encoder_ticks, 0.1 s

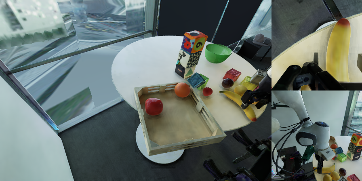R joints -46 1 19 -162 -2 164 5, 335 -168 38, 1 -1 -100, 50 86 -1, 62. Camera 322 446 498, 58 -39 -72, -55 -83 0
1523,2063,2266,209,2026,3915,2100,62

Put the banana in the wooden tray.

1522,2129,2248,230,1974,3949,2137,62
